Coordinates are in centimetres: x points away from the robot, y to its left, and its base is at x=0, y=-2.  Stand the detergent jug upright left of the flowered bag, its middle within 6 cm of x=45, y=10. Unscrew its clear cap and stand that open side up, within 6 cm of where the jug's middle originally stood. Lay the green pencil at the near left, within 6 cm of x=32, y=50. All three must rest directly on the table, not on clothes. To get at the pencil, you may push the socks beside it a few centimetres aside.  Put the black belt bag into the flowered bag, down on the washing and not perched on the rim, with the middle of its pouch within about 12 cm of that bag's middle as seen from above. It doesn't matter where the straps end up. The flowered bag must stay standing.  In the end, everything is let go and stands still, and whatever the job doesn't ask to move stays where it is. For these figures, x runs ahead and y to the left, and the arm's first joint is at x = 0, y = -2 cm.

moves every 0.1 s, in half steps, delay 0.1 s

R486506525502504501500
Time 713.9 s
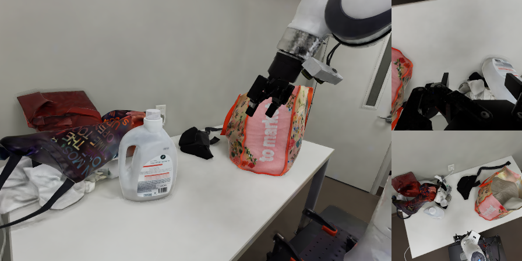C519 R549538376473595517420488440088e658472288

R471512548503506499500
R449524591507512499500
R430534626508518497500
R413540654509522495500
R402544668508522493500
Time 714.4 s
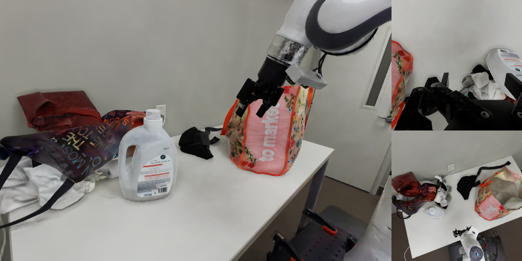C519 R542542389473593524417490445088e647465296

R395546674507522494500
R391550676506522496500
R391552676508522497500
R393554677507522499500
R397558677506520501500
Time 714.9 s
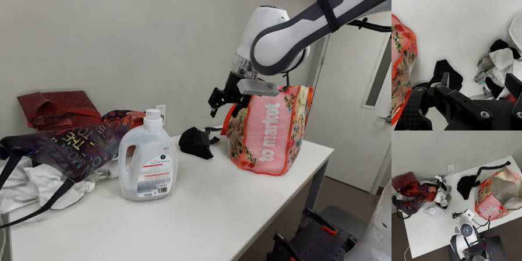C519 R527551419480592533410496457088e622455320

R400560676506520501500
R405566679507520503500
R408568678507520503500
R413574678507518503500
R418578680507518503500
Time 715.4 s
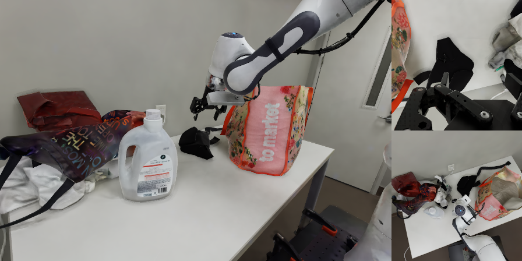C519 R513564448485590540405499468088e606460352

R426580677507518503500
R431582671508516502500
R440574651507514499500
R448564635508512497500
R460544605508510497500
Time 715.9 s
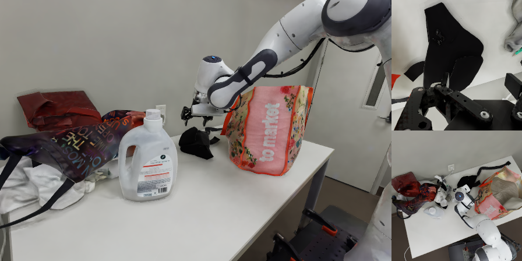C519 R504579475487589544403498476088e595475374

R468528582507508499500
R479510554505506498500
R488496534505506498500
R494490522504504495500
R498488514504504495500
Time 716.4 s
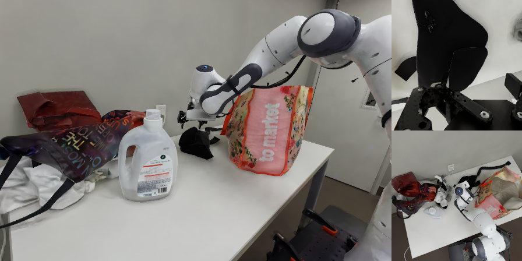C519 R500584484488588545402498478088e590484381

R499488511504502495500
R499490511
R500494509
R499498506
hold
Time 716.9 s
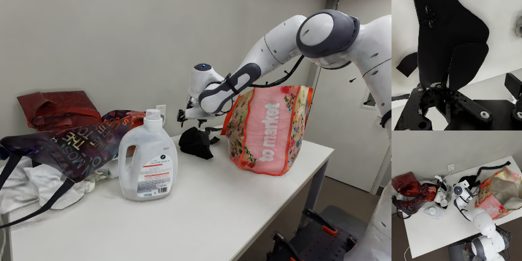C519 R500583485490588547402500479088e589484381

hold
hold
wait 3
R499522513
R496546527
R492584551
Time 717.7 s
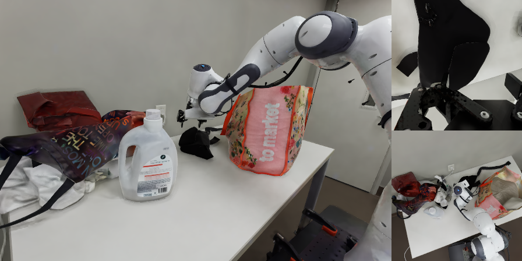C519 R501585487491588547402500479088e587488383

R485616570
R479622574
R472616573
R470594565502496505500
R471572557502494505500
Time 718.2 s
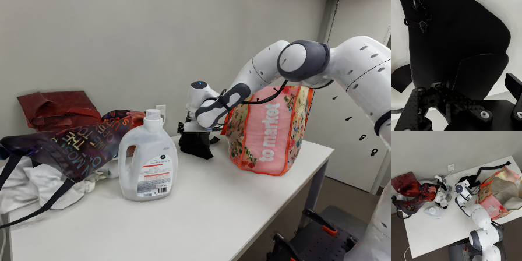C519 R501604495493589546402501482088e583501389

R474550547503494504500
R475538539503494504500
R480524528503496504460
R485516517501496503460
R491512509499496502460
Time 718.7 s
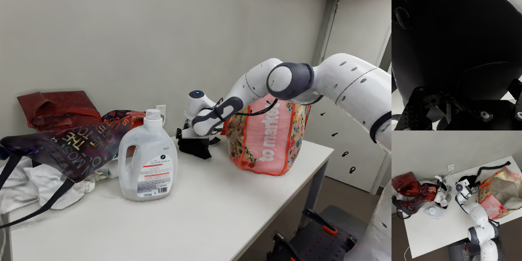C519 R498612502491588548402501481083e581513393

R496516505497496501460
R499516502497496501460
R500516500497496501460
R500514500
R501514498
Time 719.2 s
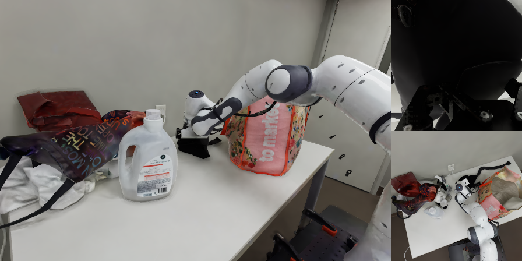C519 R497612503491587548402500480079e580515393

R501514498
R501512498
R501512498
R501512498
R501512498
R501512498
R501512498
R502512496
R502512496
R502512496
R502512496
R502512496
R504512497
R504512497
R502512496
R493490497
R482470496
R475436488
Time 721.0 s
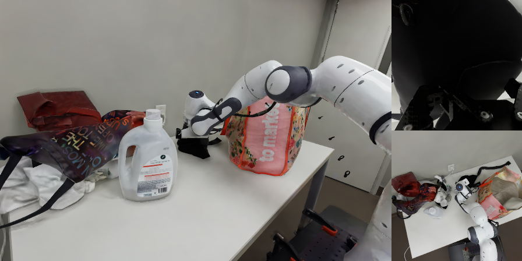C519 R497612503490588547402500479078e580514393

R472402480
R473366472
R480336467
R500316462498502499490
R518312457496502498490
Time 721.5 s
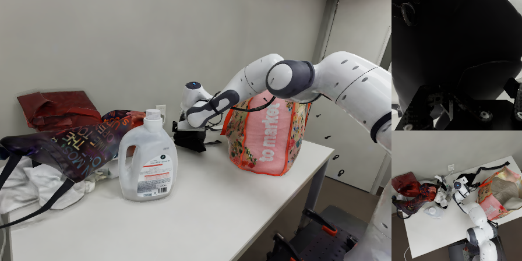C519 R491599502489587547402498479078e579510391

R543314451494504499490
R558320447492504498490
R574322446489506499490
R584322444489506499490
R589320442491506500490
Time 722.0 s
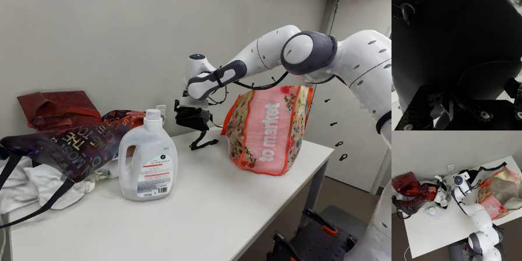C519 R496568498489589544401496484078e585492384

R591320441491506500490
R591320439491506500490
R591322439491506500490
R598332446490506502490
R607340455489506504490
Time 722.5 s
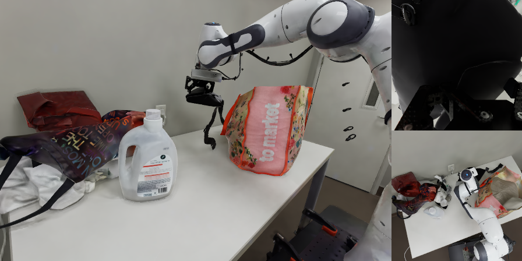C519 R509539494489592539401492490078e595478377

R625364474488506507490
R638386492486508511490
R648414509487508514490
R649434521486508516490
R647450527487508518490
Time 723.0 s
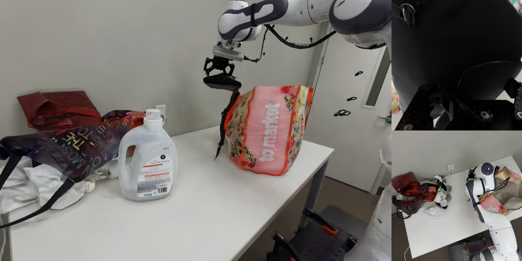C519 R532522497482594530402483496078e605471374

R641456528487508518490
R637462533487510518490
R633466536487510518490
R624480542488510516490
R620494550488508516490
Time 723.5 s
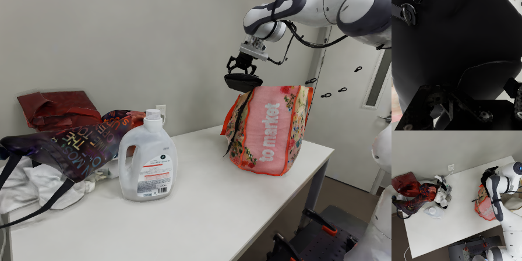C519 R559520506472593523405470505078e614471377

R611512556491508515490
R606522561491508514490
R597524561494506513490
R592524558496506509490
R574514545497504507490
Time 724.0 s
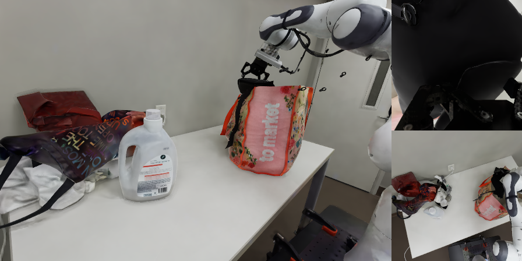C519 R577528517463591518409461512078e620478385

R557504533497504505490
R539488516
R530478507
R524472500
R523470498
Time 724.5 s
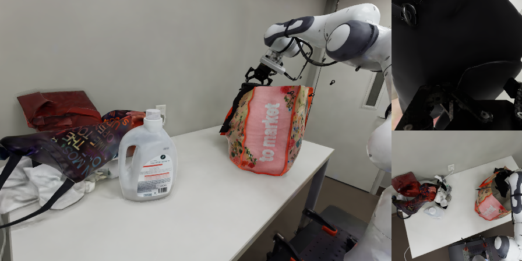C519 R581532521460590516410458513078e622484391

R523472498
R523474498
R523478498
R521484497
R518490495
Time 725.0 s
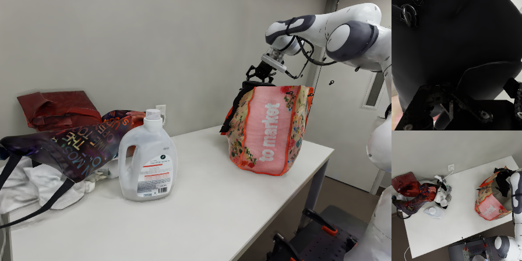C519 R582529521460590517410458513078e622484391

R510496493
R503498493
R497500492
R496502494
R496502494
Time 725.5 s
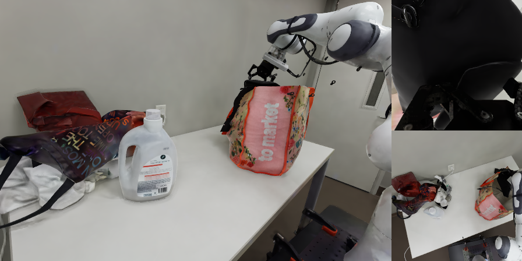C519 R584528521461590518410459513077e623483391

R498504495
R498504495
R498504495
R497502496
hold
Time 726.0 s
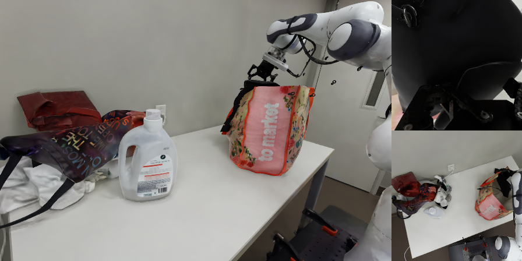C519 R584529521462591517410459514077e623483390

hold
hold
hold
hold
R498520499499498493490
R497538496498494486490
